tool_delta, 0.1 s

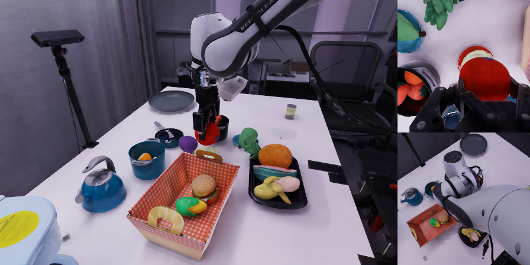R 26 377 652, 2 100 -1, -47 0 -88, 70. Camera 494, 0 50 87, 100 1 0

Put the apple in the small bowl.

R495502540500498500459
